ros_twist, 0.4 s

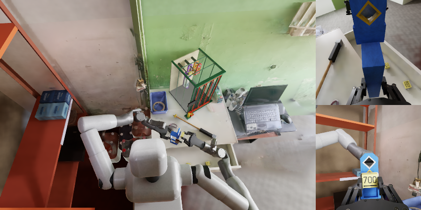R 236 -193 265, 35 84 40, 90 -42 9, 29. L 280 -122 154, -37 -81 -45, -89 45 -8, 30. Camera -133 -25 1241, 52 -1 -85, -5 -100 -1

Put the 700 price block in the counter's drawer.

right_twist: {linear: {x: -0.008, y: -0.018, z: 0.002}, angular: {x: 0.00, y: 0.00, z: 0.00}}
right_gripper: {position: 0.000}
left_twist: {linear: {x: 0.000, y: 0.000, z: 0.000}, angular: {x: 0.00, y: 0.00, z: 0.00}}
left_gripper: {position: 0.000}
